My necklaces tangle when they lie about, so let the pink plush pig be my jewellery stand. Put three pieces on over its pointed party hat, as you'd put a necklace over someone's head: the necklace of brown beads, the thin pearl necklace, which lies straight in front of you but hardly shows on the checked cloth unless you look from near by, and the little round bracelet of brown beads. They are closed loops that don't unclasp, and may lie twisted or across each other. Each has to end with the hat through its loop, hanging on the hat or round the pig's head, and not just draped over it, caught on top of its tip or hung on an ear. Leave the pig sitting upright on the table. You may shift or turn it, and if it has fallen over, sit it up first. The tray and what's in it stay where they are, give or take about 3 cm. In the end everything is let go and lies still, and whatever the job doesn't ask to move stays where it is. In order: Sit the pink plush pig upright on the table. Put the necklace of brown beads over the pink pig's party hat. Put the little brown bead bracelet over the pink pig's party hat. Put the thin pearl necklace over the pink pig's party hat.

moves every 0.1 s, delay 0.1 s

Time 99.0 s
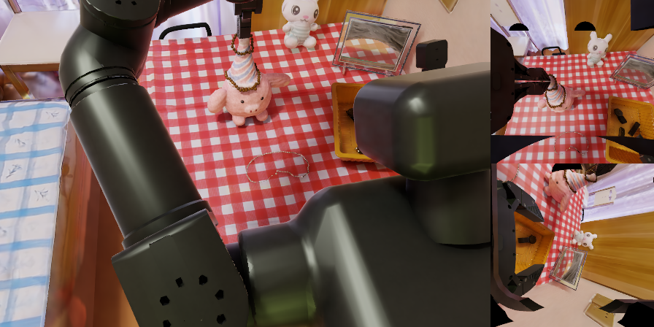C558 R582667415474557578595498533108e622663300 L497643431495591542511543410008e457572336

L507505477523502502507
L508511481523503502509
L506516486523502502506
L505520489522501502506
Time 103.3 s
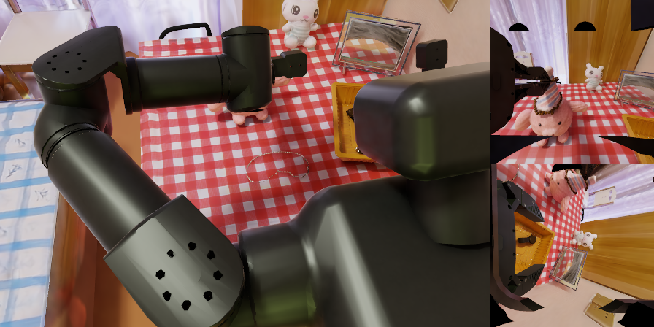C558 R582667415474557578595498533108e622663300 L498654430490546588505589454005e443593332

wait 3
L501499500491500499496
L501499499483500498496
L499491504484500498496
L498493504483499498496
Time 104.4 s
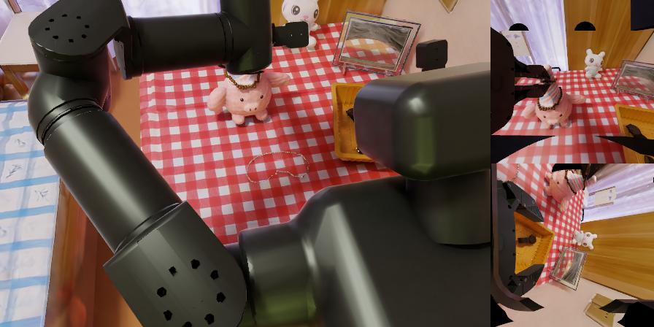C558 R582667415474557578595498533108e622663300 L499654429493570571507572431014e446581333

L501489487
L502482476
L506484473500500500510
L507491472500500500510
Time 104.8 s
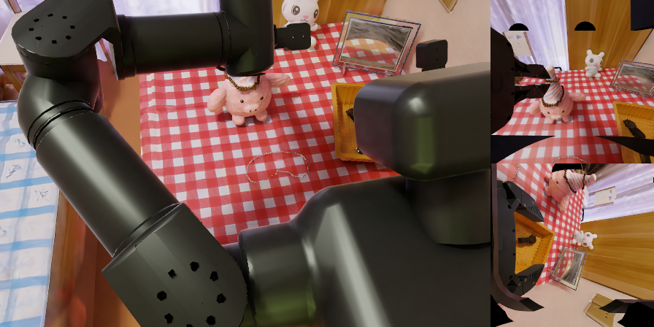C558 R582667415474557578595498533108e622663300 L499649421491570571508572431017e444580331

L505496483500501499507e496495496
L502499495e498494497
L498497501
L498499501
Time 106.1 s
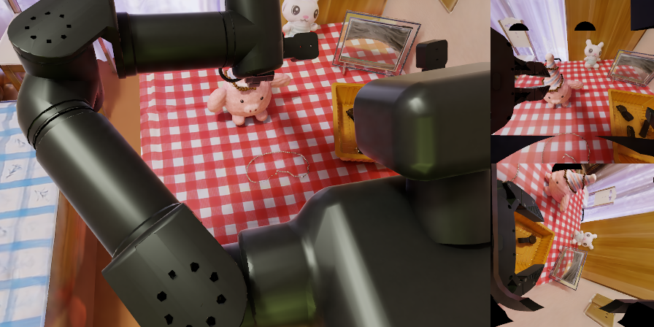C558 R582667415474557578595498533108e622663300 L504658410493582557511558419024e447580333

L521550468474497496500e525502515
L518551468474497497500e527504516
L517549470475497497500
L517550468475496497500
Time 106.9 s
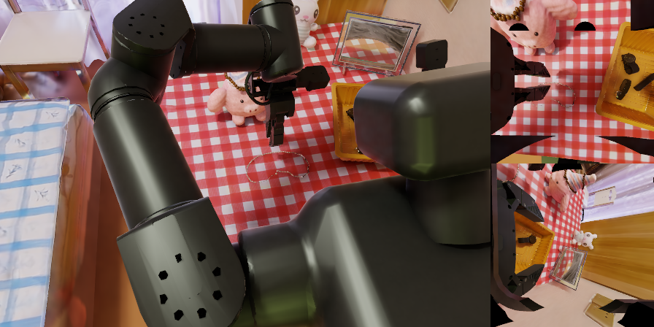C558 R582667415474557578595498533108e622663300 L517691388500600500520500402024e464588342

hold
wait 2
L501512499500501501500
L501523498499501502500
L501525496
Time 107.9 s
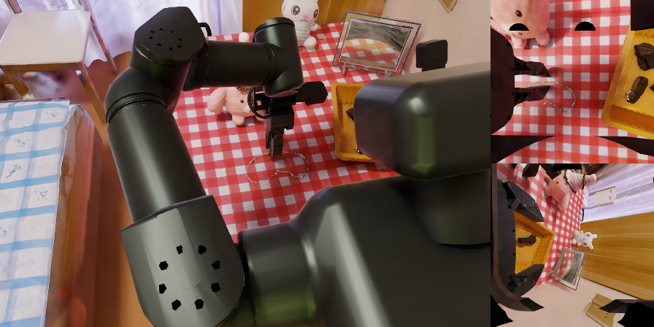C558 R582667415474557578595498533108e622663300 L518702388498600500519500402024e467595343

L500502499500500501477
L500502497499500500485e499506499
L501502496e498506499
L501502496
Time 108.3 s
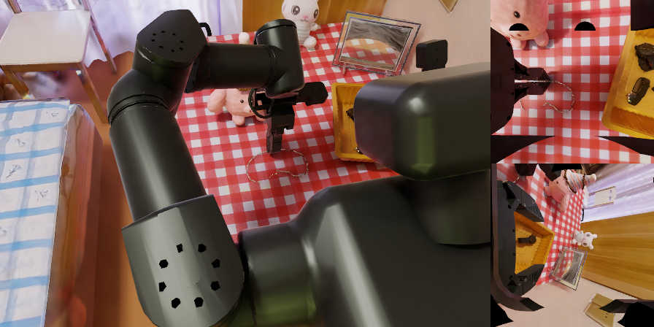C558 R582667415474557578595498533108e622663300 L517702389497600500519501402002e467596344

L501502496
L500488497501500500499
L499475498502500500499
L498454504506500499499
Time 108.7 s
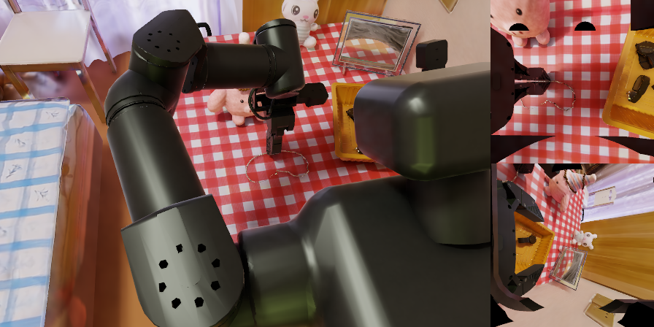C558 R582667415474557578595498533108e622663300 L517698387497600501520501402002e465593343

L498443505508500498499
L499438506508500498499
L499438505508500498499
L498437505508500499499
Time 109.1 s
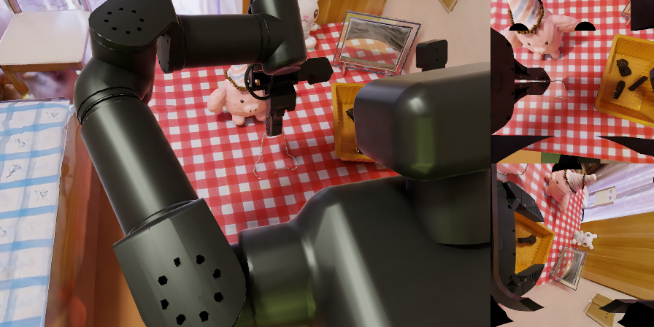C558 R582667415474557578595498533108e622663300 L516675388499599511521510403002e458581339

L497437505508500499499
L498438505508500498499
L497440505508499498499e494458481
L499453504506500499499e498461483
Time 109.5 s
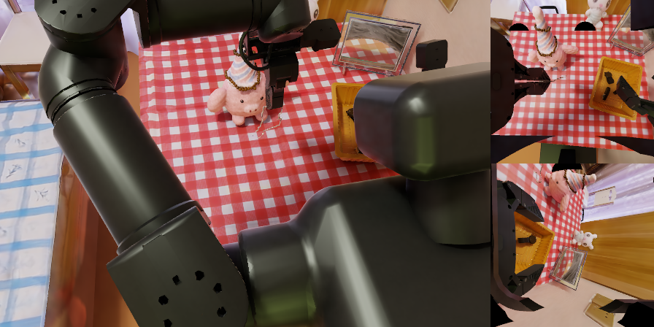C558 R582667415474557578595498533108e622663300 L515652388502598519522518404002e454569334

L496464507506500501499
L497484502
L499494501
hold
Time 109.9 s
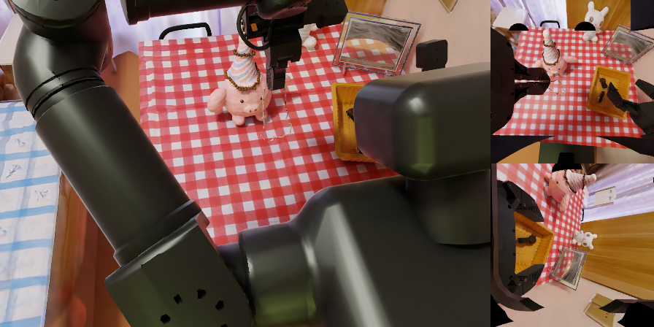C558 R582667415474557578595498533108e622663300 L514643390501597524522523405002e454561330

hold
hold
hold
hold
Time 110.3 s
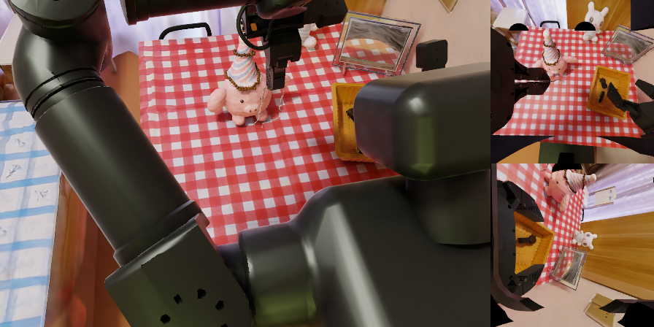C558 R582667415474557578595498533108e622663300 L514643390501597524522524405002e453561329

L490494510502500499499
L479488520505499499499
L466482531508498500499
L462478538509499500499e484490483
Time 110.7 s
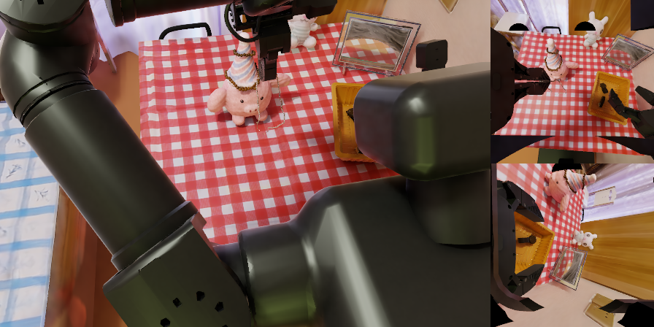C558 R582667415474557578595498533108e622663300 L507638397502595531522530407002e449560326

L457476541510498500499
L455476541510497500499
L458479542510497499499
L460480545511498499499
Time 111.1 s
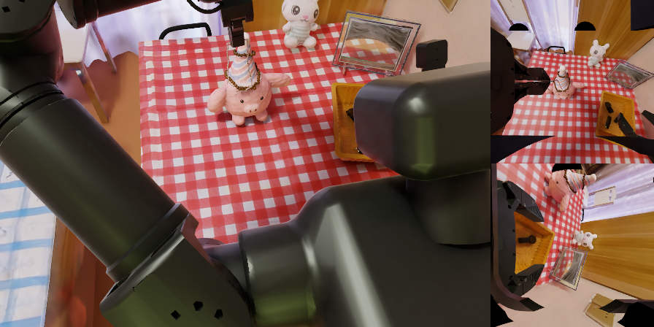C558 R582667415474557578595498533108e622663300 L490628415501589545524543413002e444559322

L469489550509498499499
L478499555507498499499
L495514556505498500499
L506523555504498500499
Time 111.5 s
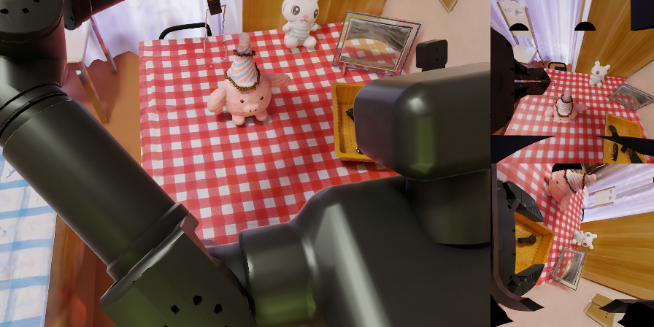C558 R582667415474557578595498533108e622663300 L481626437501583556526553420002e447564326

L519528540
L523529527
L526525516
L524522508
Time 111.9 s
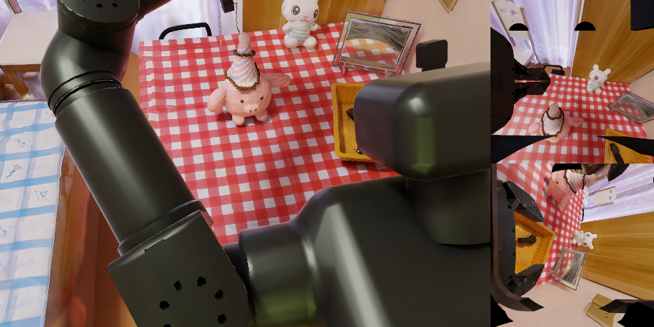C558 R582667415474557578595498533108e622663300 L491638450501582557526555420002e457571336

L513511503
L504503501
L499499501
hold
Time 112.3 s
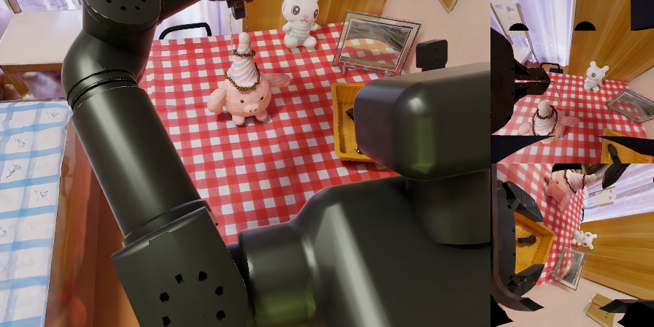C558 R582667415474557578595498533108e622663300 L494641450501582557526555420002e461573338

hold
hold
hold
hold
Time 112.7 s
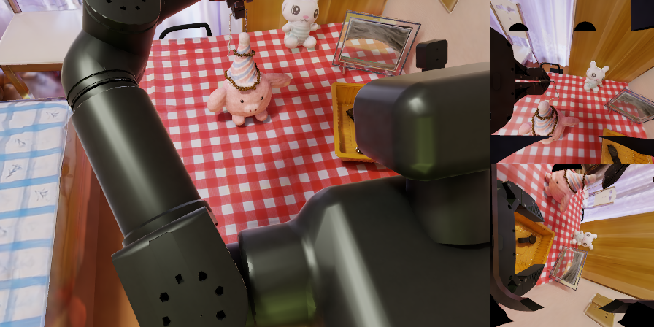C558 R582667415474557578595498533108e622663300 L494641451501582557526555421002e460573338

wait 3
L504500488
L508500476
L512499469
L513498467
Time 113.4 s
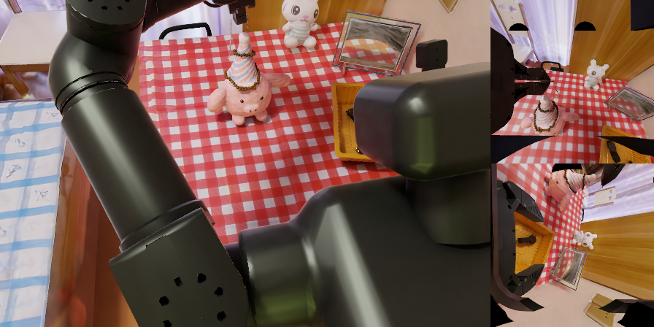C558 R582667415474557578595498533108e622663300 L496641443500582557527555421002e456571336

L512499467
L512500467
L512510467
L512518468
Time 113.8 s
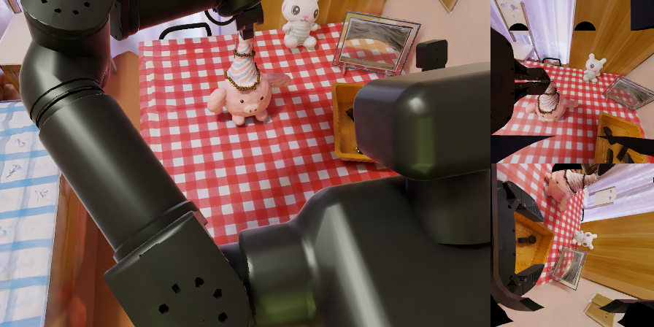C558 R582667415474557578595498533108e622663300 L500642430500582558527555421002e450571332

L510530470
L509537472
L508541474
L509540477
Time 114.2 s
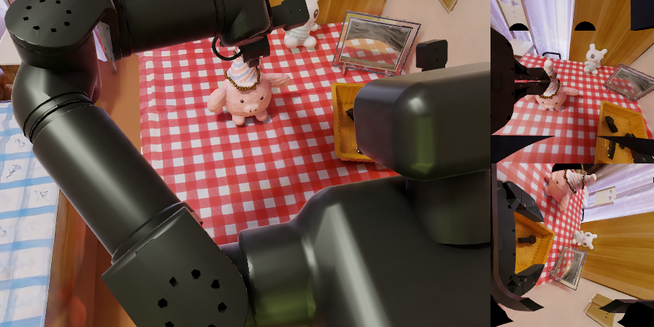C558 R582667415474557578595498533108e622663300 L503655419500582558527555421002e446577331

L507539480
L506539482
L505535485
L505531487
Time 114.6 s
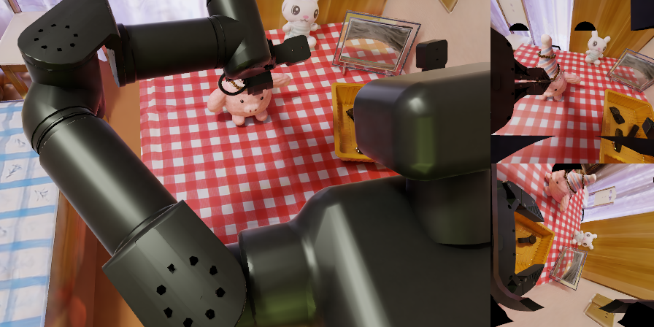C558 R582667415474557578595498533108e622663300 L505670412501582558527555421002e444585332

L502518492
L501508495
hold
hold
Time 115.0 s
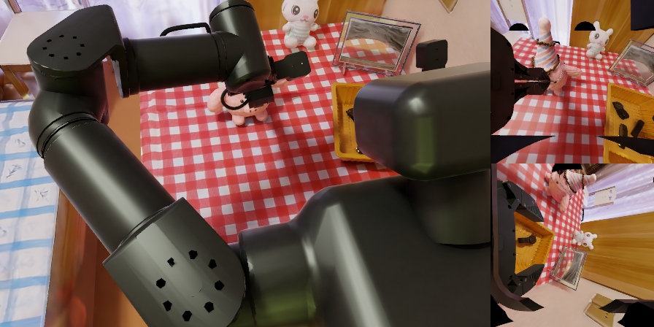C558 R582667415474557578595498533108e622663300 L505674411501582557527555421002e444589332

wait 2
L500500499500500500516
L500499499500500500516
L500498498500500500513
L500497498501500500506
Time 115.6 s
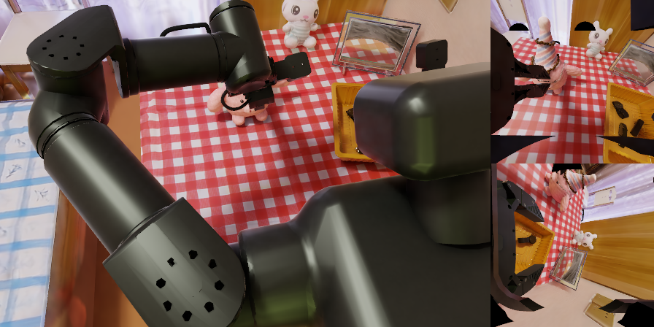C558 R582667415474557578595498533108e622663300 L506674410501582557527555420015e443588331

L499485491
L498475483
L496462479501500500508
L493456474501501500508
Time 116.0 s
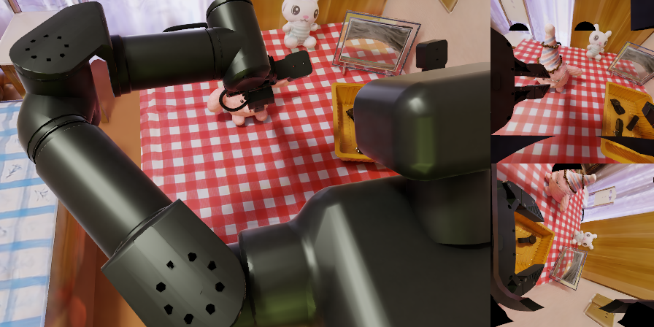C558 R582667415474557578595498533108e622663300 L504666403500583556527554420019e440585328

L492460478501501500511
L493469483501500500508e490475484
L496484491501500500505e495483490
L497493501
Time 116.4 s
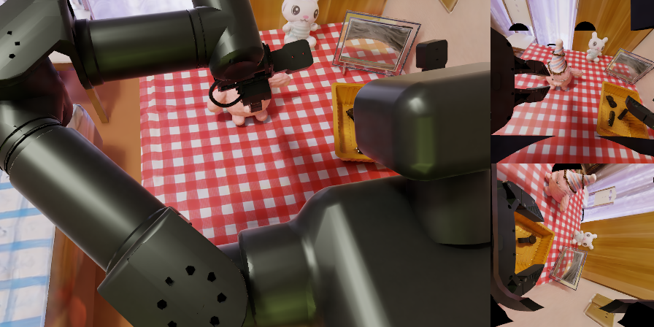C558 R582667415474557578595498533108e622663300 L502654395501582557527555421030e436578323

hold
hold
hold
hold
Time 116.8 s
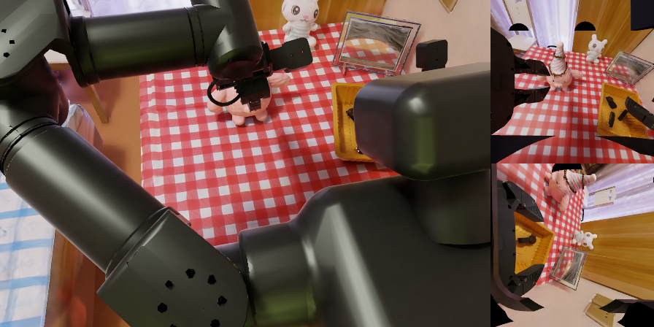C558 R582667415474557578595498533108e622663300 L502654395501582557527555421030e436577323

hold
hold
hold
hold
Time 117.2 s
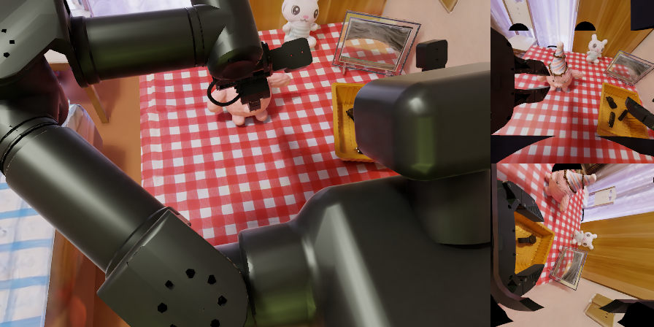C558 R582667415474557578595498533108e622663300 L502654395501582557527555421030e436577323

hold
hold
hold
hold
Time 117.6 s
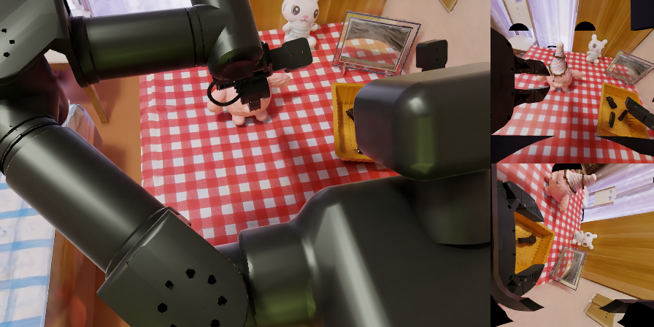C558 R582667415474557578595498533108e622663300 L502654395501582557527555421030e436577323

done
